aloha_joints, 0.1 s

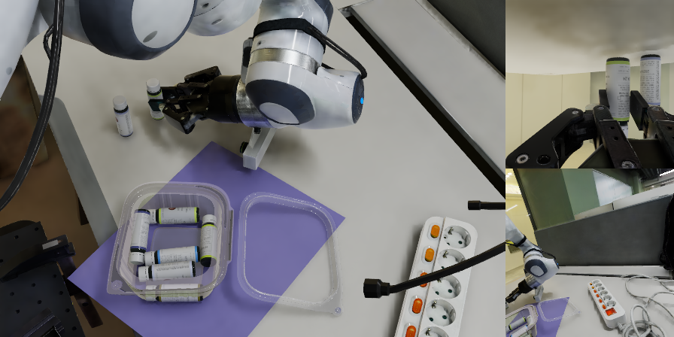R joints 29 56 -6 -94 70 96 -155, 406 419 56, -61 70 -37, -75 -66 0, 23. Camera 185 -363 864, 28 56 -78, 90 -45 0
[0.503, 0.979, -0.106, -1.645, 1.219, 1.671, -2.698, 0.28]

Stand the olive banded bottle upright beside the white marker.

[0.499, 0.993, -0.094, -1.637, 1.192, 1.679, -2.697, 0.01]
